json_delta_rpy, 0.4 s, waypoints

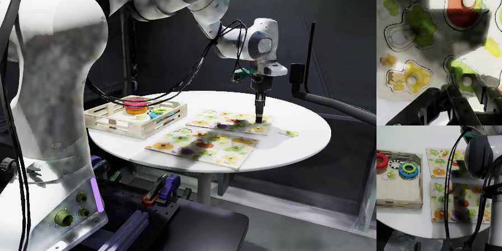R 738 -216 22, 0 0 -100, 99 15 1, 27. Camera -346 -408 371, 86 38 -33, 40 -92 0

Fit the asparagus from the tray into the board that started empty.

{"arm": {"position": {"x": 7.9, "y": 30.2, "z": 81.9}, "rotation": {"roll": -1.3, "pitch": 0.2, "yaw": -0.2}}}
